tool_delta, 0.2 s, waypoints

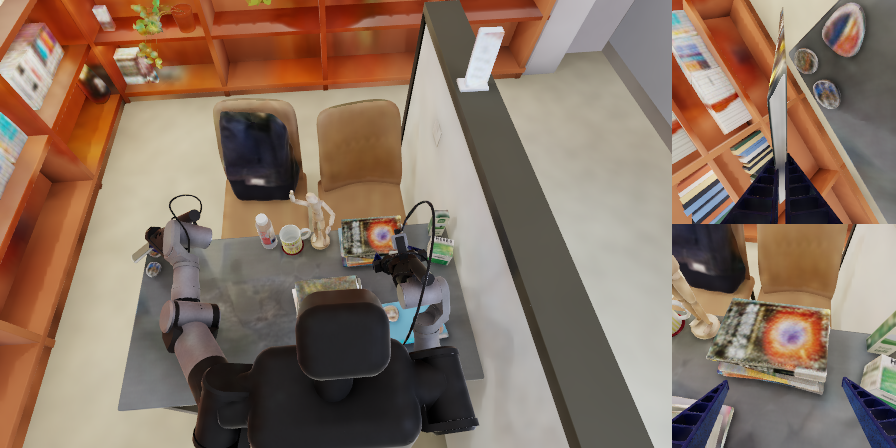R 167 1112 543, -18 60 78, 97 -2 24, 103. L -645 1148 578, -68 69 23, 55 70 -46, 8. Camera 1336, -1 86 50, 100 2 0

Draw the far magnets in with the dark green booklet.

L498498500500499500492
